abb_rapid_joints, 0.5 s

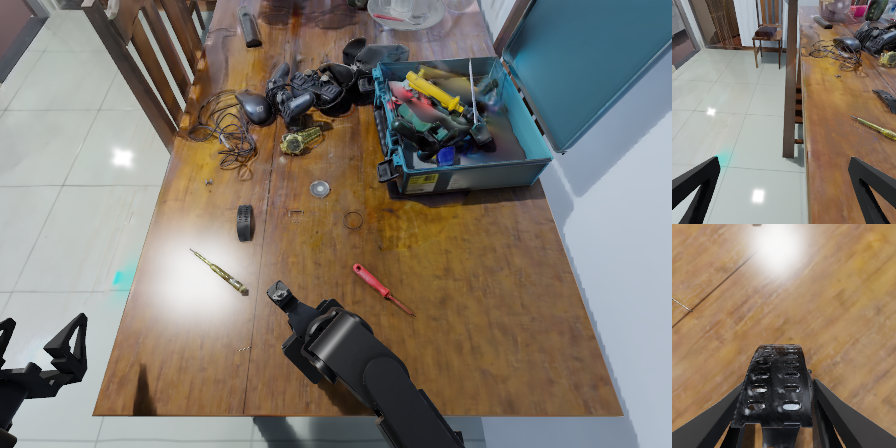R joints -22 27 38 -88 -34 14 66, 544 -140 26, 29 29 -91, 72 -70 1, 48. L joints -4 -4 2 105 5 0 -31, 557 230 115, 94 1 -35, 2 -100 1, 99. Torso joints 20. Base. Camera 421 -180 611, 49 -2 -87, -5 -100 0
T_ROB_R: MoveAbsJ [-22.2,27.4,37.6,-87.9,-34.3,14.0,66.5], vmax, fine, tool0;
T_ROB_R: g_MoveTo 48.1;
T_ROB_L: MoveAbsJ [-4.2,-3.8,1.8,104.9,4.7,0.4,-31.4], vmax, fine, tool0;
T_ROB_L: g_MoveTo 99.4;
Set_torso [20.0];
Set_base [0.0,0.0,0.0];

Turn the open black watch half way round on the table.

T_ROB_R: MoveAbsJ [-16.1,20.2,33.4,-94.6,-25.0,-7.9,71.4], vmax, fine, tool0;
T_ROB_R: g_MoveTo 5.8;
Set_base [-0.1,-0.2,0.0];
